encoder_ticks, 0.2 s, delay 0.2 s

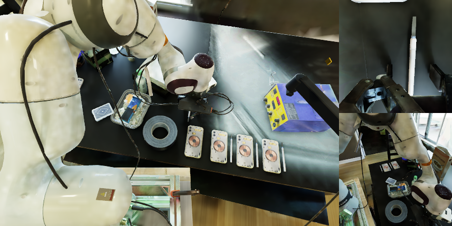R joints 1 46 -33 -123 57 153 -65, 413 -323 10, 0 -1 -100, 19 98 -1, 58. Camera -10 -188 809, 44 -3 -90, 0 -100 4
2060,2575,1676,648,2702,3787,1310,58

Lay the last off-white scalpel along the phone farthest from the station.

2063,2567,1673,642,2697,3782,1312,0
